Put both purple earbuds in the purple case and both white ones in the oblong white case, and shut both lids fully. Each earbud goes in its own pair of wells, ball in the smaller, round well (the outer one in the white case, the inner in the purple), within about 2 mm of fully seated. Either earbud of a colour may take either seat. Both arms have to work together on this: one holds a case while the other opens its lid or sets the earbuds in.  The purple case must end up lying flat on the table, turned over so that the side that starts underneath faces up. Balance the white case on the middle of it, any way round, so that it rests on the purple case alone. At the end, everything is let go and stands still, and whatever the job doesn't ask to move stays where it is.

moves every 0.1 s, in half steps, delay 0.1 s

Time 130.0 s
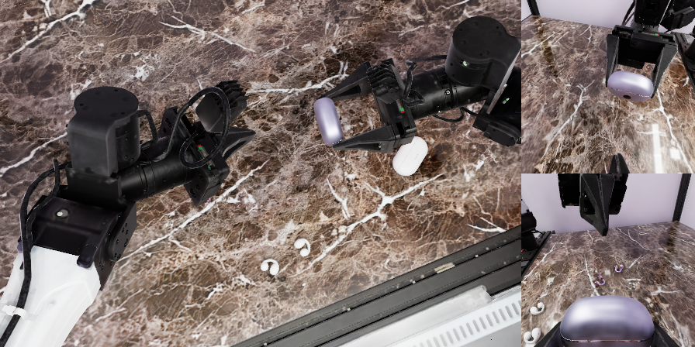C579 R522655293404515474475506597064 L500646288580545539549487414000

R499438491506492524490 L555456498526532489500
R500454494506494517490 L548464499519522490500
R500460496507496516490 L548466504514518491500
R499464497506496513490 L545470507514514493500
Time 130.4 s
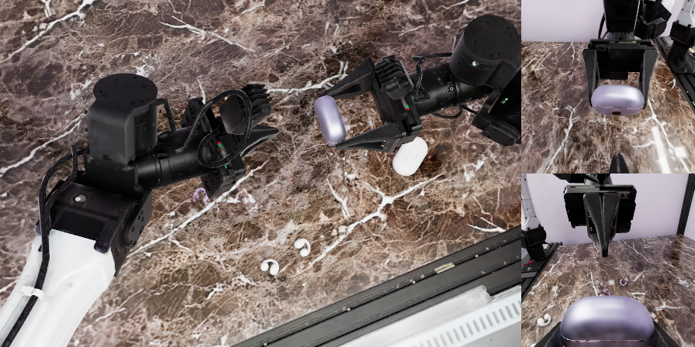C579 R522650291405508471472505596064 L506644288586539532538494408000

R500470500506498511490 L538472508511512494500
R499478502503500508490 L532472506509510493500
R499484502504500506490 L530472510509508495500
R499488502 L529474509509508495500
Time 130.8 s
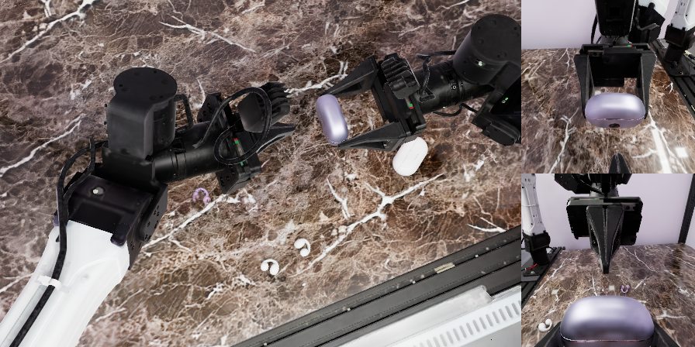C579 R522647291405504470470502595064 L511643288588538530534495406000

R499492502 L529476509509508495500
R499494502 L522478509507506494500
R499494502 L517480507507504494500
R499494502 L512478507506504496500
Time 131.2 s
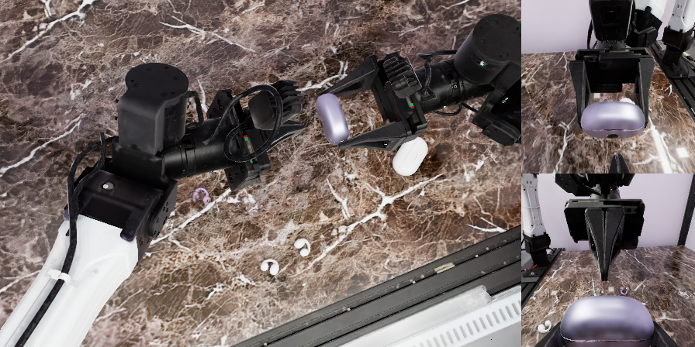C579 R522647291405504470470502595064 L513642289588537529532496405000

R497496501 L510478506506504496500
L511480504504504495500
L511482504504504495500
L509484504
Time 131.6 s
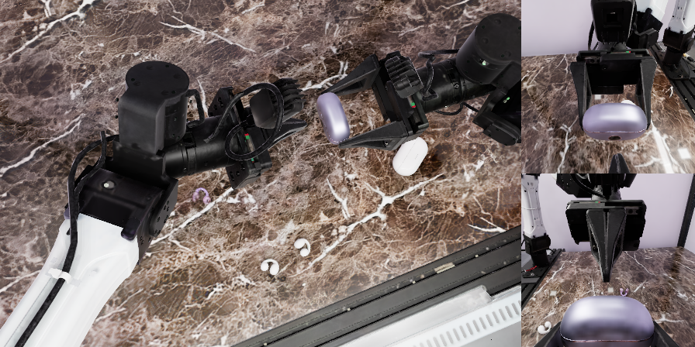C579 R522646291405503470470501595064 L514641289589536529532498405000

L506488500
L504492500
R499504502 L503496497
R499506502 L501498496
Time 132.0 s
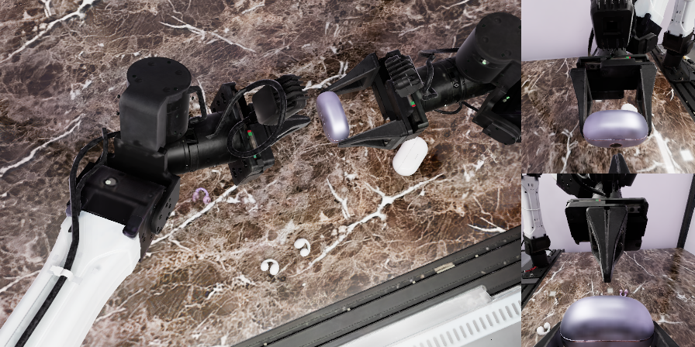C579 R522646291405503470470501595064 L515640290589535529531499405000

R499506502
R500504500
R499504502
R500504500
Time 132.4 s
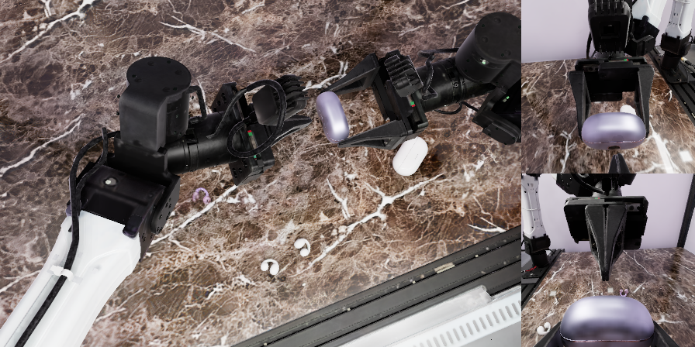C579 R522646291405503470470501595064 L515640290590534528530498405000

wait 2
L512504507
L527510513501500498500
L533510515
L530510516
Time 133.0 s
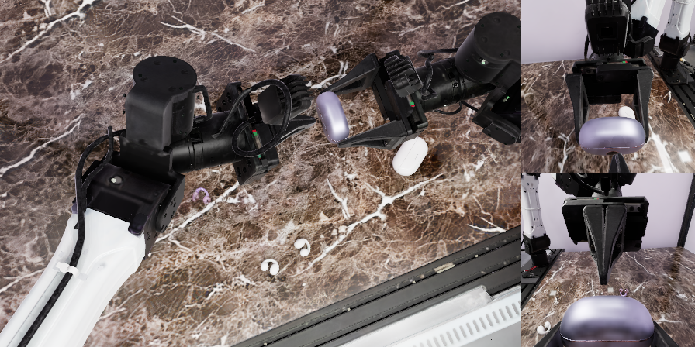C579 R522646291405503470470501595064 L518641290591534526528498404000

L519504516
L512496520504494500500
L512498518504494501500
L511502515504494501500
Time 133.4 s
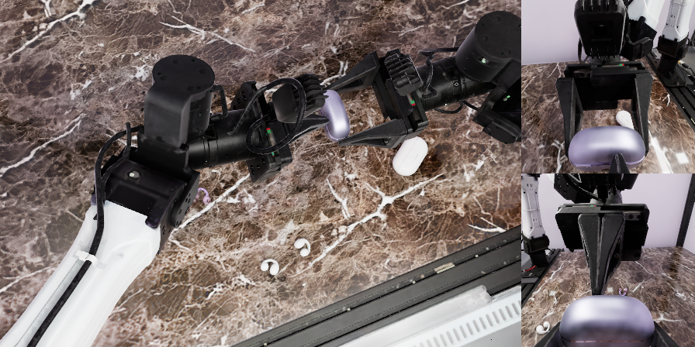C579 R522646292405503470470501595064 L521641290591532525528497404000

L509506514501494503500
L508508512501494503500
L508510512500494504500
L508510512500494504500
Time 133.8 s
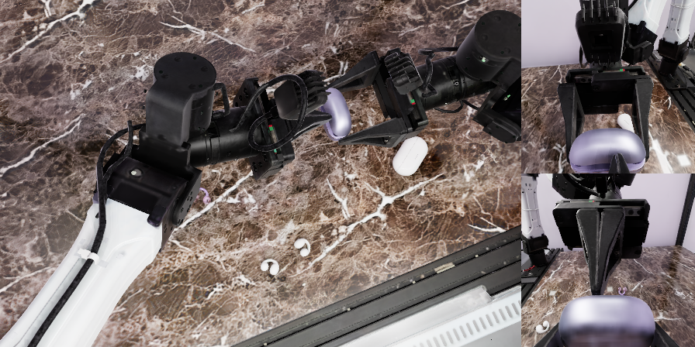C579 R522646292404504471471502596064 L521640291591532526528497404000

L508510512500494504500
L506512511500494504500
L505514509500494504500
R500498496 L502516505498496506500
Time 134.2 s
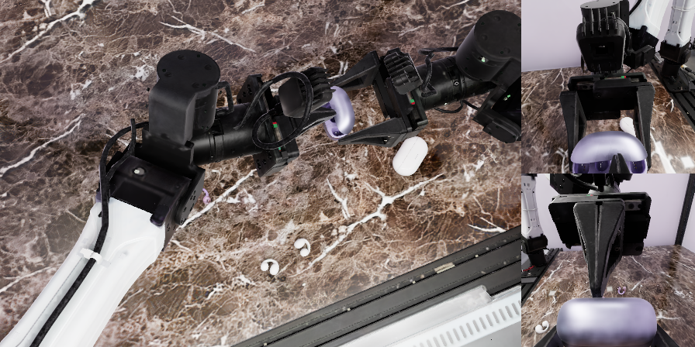C579 R522646292404504471471502596064 L523640292591531527528499404000

L496504505
L492492503
L492490503
L495490502
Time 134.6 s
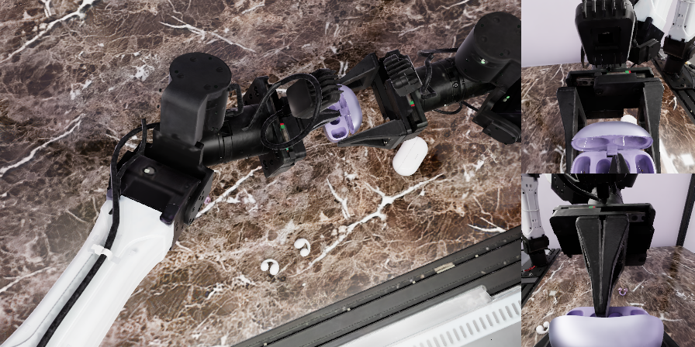C579 R522646292405504470470501596064 L524642292590533527529499404000

L497488503
L500486504
L502486505
L504484506
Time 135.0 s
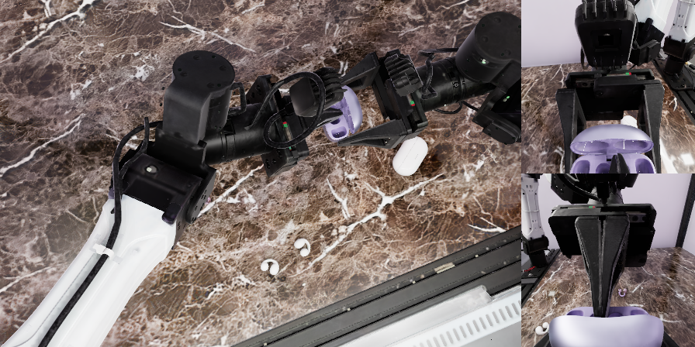C579 R522646292404503471471501596064 L525641292590533528530499404000

R502504501 L507480505
R502504501 L507478503
R501504503 L506474502
R502506501 L506470502
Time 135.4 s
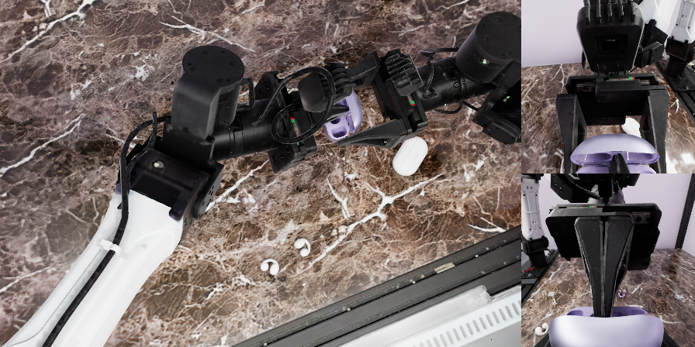C579 R522645292404503471471500596064 L526641293590535528530499405000

R500506500 L506462502
R500506500 L504454500
R501504498 L497448497504502495500
R499506497 L490442494507502494500
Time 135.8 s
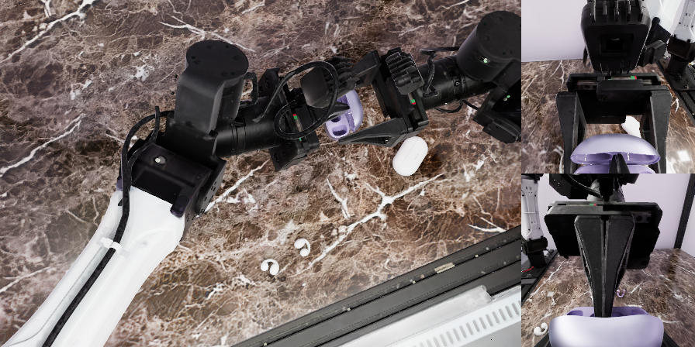C579 R522645292404503471471500596064 L527641294589537528531496405000

R499506497 L490444494507504492500
R499506497 L491444494510504491500
R499506497 L491444494510504491500
R501506498 L491444494510504491500
